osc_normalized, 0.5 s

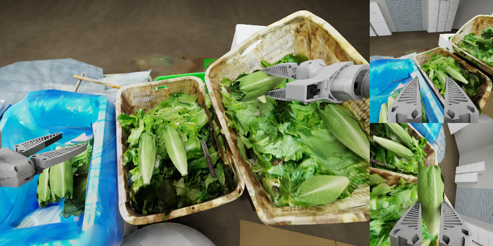R 699 -362 667, 70 33 -63, 60 20 77, 61. L 520 235 610, 70 -35 -63, -40 -91 6, 86. Camera 295 -89 1046, 55 -2 -84, -2 -100 1

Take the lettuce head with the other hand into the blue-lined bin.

[0.054, 0.363, 0.001, 0.063, -0.343, 0.223, 0.03, 0.022, -0.275, 0.057, -0.011, -0.073, -0.175, -0.44]
